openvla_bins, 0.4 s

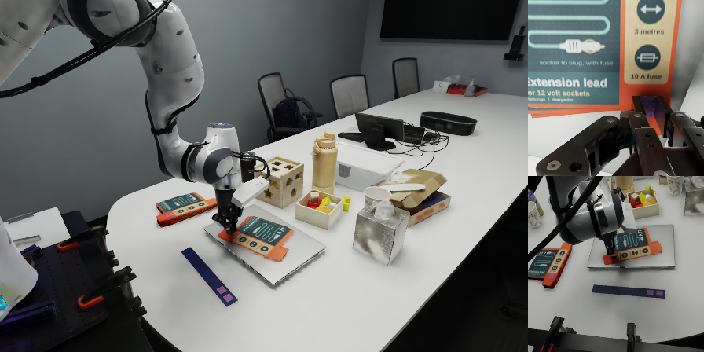R -103 169 976, 3 88 47, -55 41 -72, 18. Camera 629, -2 -90 -44

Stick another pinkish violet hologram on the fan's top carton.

128 131 129 128 128 128 0
